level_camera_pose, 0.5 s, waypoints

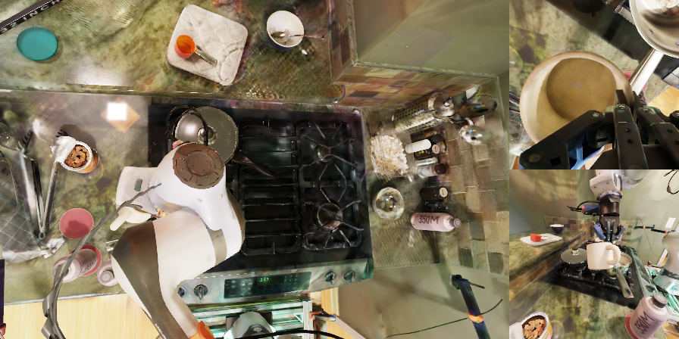R -83 687 -10, -26 95 -17, 60 2 -80, 8. Camera 929, 22 96 14, 97 -23 0
R479672248474595483560502420008

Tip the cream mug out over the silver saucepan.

R466687254498600503580503440000
